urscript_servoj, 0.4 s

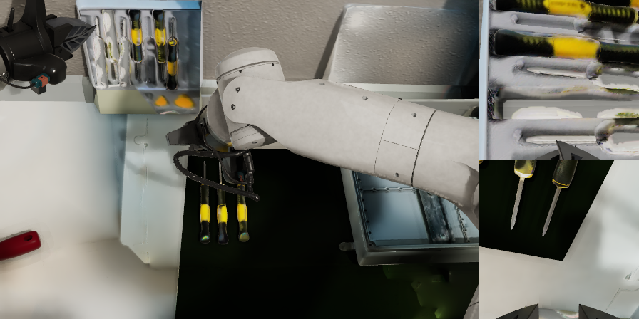R joints -2 -55 -16 -93 -44 -32 48, 513 -56 103, 36 17 -92, -28 96 7, 21. L joints 54 -63 -70 -73 38 -29 -37, 644 116 188, 66 -67 -32, -36 10 -93, 0. Camera -5 -7 922, 50 -10 -86, -5 -99 9
servoj([-0.0317, -0.9593, -0.2714, -1.6248, -0.7626, -0.5621, 0.8420]) # right
rq_move(195) # right
servoj([0.9439, -1.1069, -1.2147, -1.2779, 0.6632, -0.5065, -0.6536]) # left
rq_move(255) # left

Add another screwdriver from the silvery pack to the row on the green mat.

servoj([-0.1168, -1.0811, -0.3301, -1.6982, -1.3237, 0.0497, 0.9055]) # right
rq_move(199) # right
rq_move(254) # left
